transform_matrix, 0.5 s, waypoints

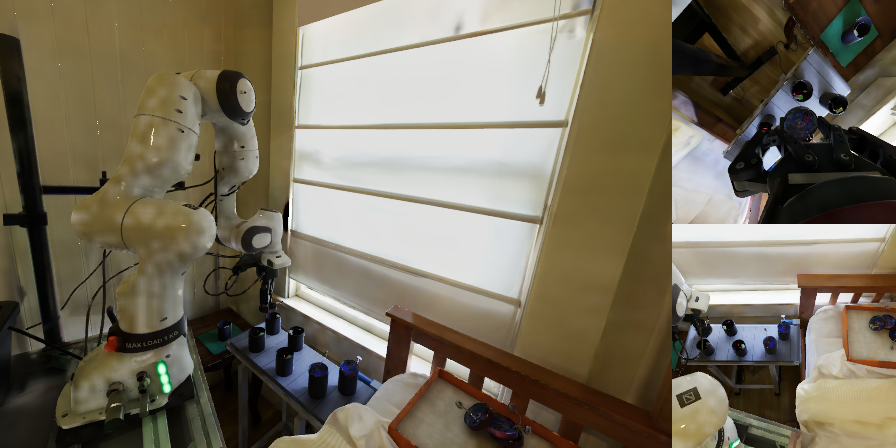R 335 223 42, -1 1 -100, 54 84 0, 60. Camera -13 -613 556, 59 78 -22, 81 -58 7
matrix: -0.841 0.542 -0.005 0.335 0.542 0.841 0.005 0.223 0.007 0.001 -1.000 0.042; gripper: 0.060

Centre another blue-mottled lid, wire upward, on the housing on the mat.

matrix: -0.816 0.578 -0.001 0.289 0.578 0.816 -0.003 0.447 -0.001 -0.003 -1.000 -0.005; gripper: 0.020
